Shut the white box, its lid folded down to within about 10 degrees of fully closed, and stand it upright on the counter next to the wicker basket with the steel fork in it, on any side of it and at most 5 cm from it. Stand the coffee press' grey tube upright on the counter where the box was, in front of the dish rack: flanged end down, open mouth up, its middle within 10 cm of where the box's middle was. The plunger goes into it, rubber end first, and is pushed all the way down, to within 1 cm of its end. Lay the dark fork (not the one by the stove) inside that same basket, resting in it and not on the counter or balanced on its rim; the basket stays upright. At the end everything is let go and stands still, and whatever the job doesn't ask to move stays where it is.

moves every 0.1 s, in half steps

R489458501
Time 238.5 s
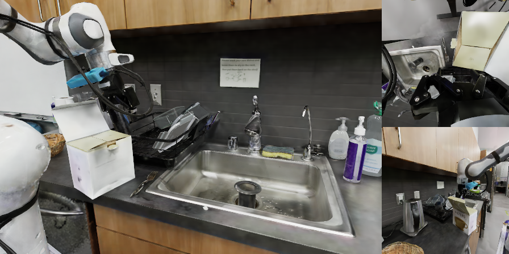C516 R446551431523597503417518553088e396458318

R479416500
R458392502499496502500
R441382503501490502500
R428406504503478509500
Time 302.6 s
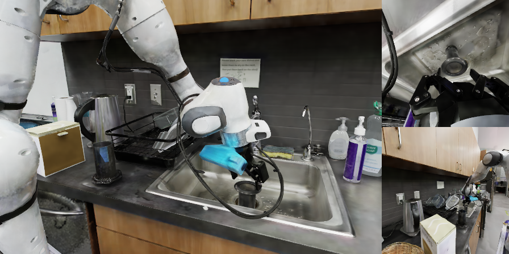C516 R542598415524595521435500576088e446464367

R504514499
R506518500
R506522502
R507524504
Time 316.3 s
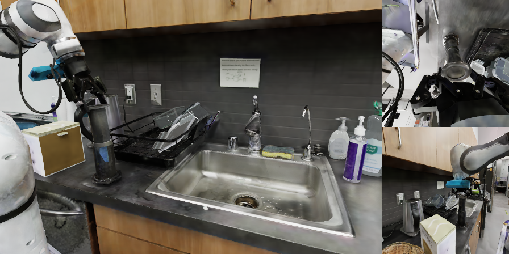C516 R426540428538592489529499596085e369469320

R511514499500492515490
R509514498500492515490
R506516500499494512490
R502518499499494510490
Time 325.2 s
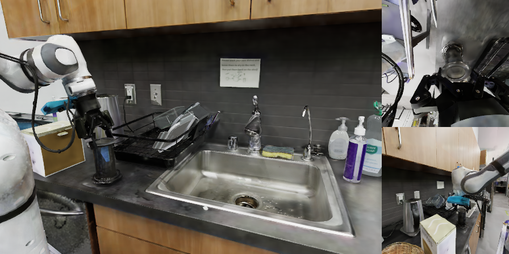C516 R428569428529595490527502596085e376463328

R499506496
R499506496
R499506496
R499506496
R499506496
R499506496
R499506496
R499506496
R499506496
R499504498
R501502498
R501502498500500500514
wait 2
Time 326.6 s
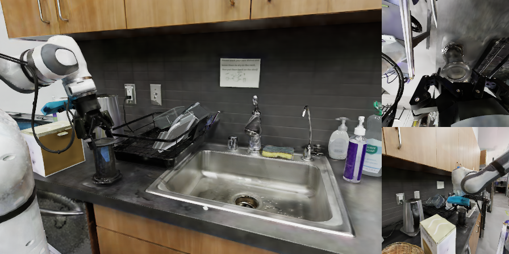C516 R427570428529595489527503596088e376463328

hold
R502488507
R501484511
R502484509
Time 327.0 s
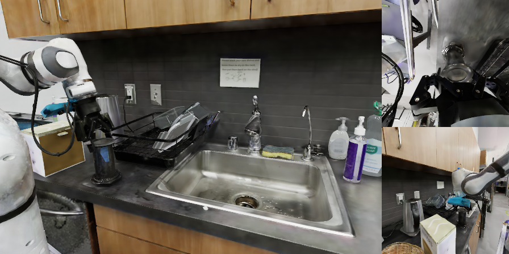C516 R427571427529595489527503596088e376463328

R502484509
R502484507
R501488502
R498476501
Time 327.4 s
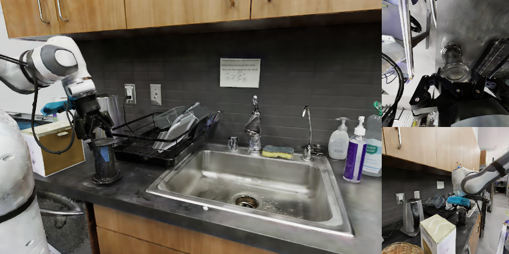C516 R427570429529595491526501596088e376463328

R494466500
R487452500
R481442501
R472424502
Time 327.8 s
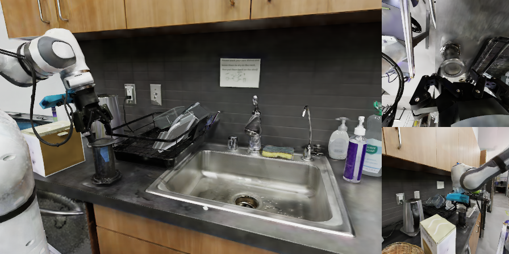C516 R426563430530595491528501596088e374464326

R466410500
R464400502
R464394502
R475426499
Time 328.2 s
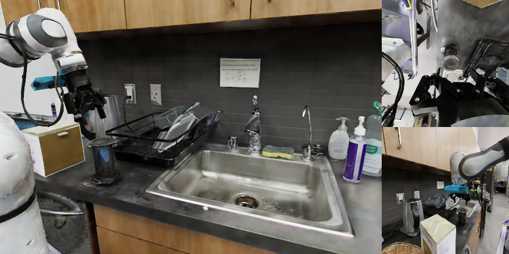C516 R421549432530595491528500596088e373466322

R487456494496496501500
R497484491496496501500
R501498488493496502500
R503500488493496502500
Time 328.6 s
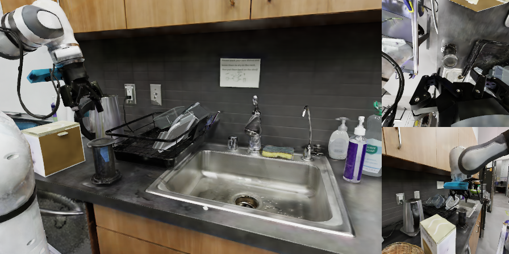C516 R420545432529595492528500596088e372466321

R503500490494496500500
R502500494496494501500
R499502498498496501500
hold
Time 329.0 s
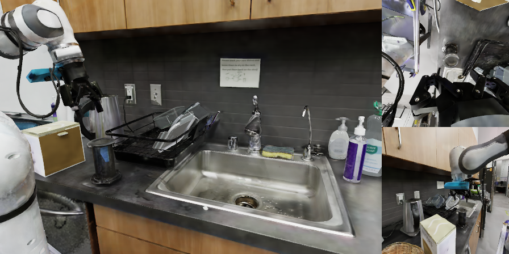C516 R420545431530595490527501596088e373466321

hold
hold
hold
hold
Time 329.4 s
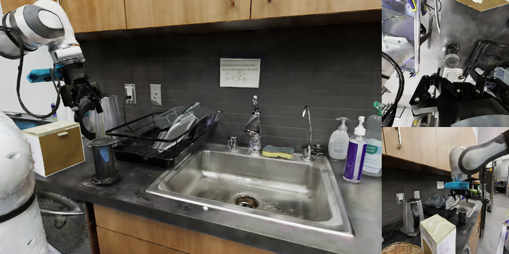C516 R420546431529595490527502596088e374466321

hold
hold
hold
hold
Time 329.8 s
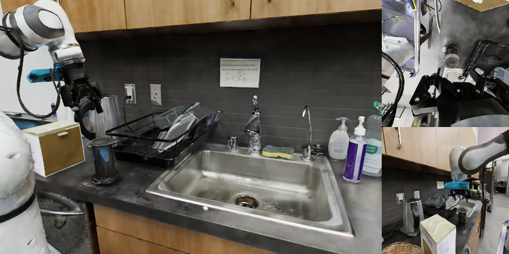C516 R420546431529595490527502596088e374466321

hold
hold
hold
hold
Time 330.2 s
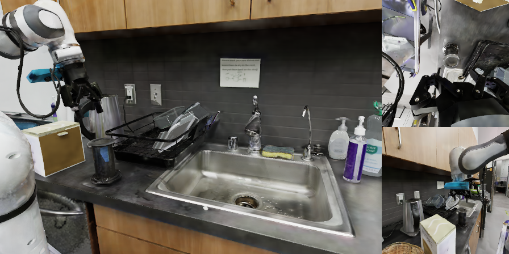C516 R420546431529595490527502596088e374466321

hold
hold
hold
hold
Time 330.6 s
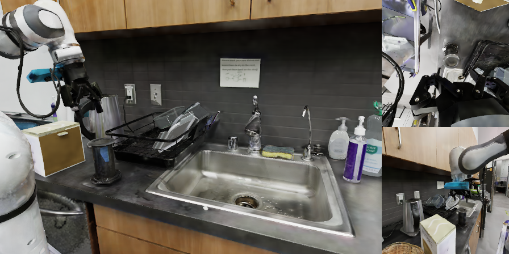C516 R420546431529595490527502596088e374466321

done
